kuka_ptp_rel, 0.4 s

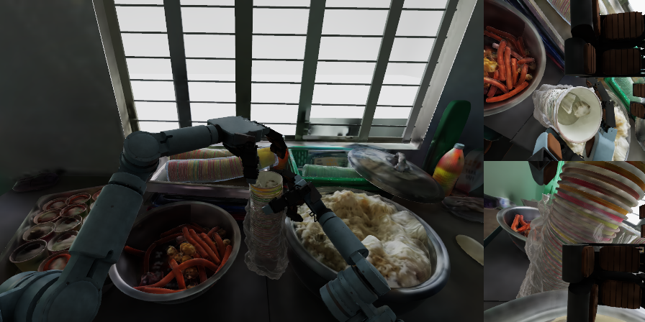R joints 128 -113 64 69 -49 -26 -82, 557 -76 244, -11 88 -45, -97 1 26, 125, tips -78 -49 122, -116 -189 104, -92 -203 99, -14 -81 62, 5 -92 53. L joints -150 -115 -98 58 -37 -50 -126, 562 -40 347, -2 -3 -100, 88 -47 0, 116, tips -80 57 118, -104 185 107, -80 199 102, -12 83 62, 8 92 53. Torso joints 82. Base. Camera 50 -1 617, 90 0 -44, 0 -100 0

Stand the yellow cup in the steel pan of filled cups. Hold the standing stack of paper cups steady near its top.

R: GRIP(127.3)
L: PTP_REL {A1 0.24, A2 0.48, A3 1.26, A4 -0.70, A5 -0.92, A6 1.29, A7 0.28}
L: GRIP(116.3)
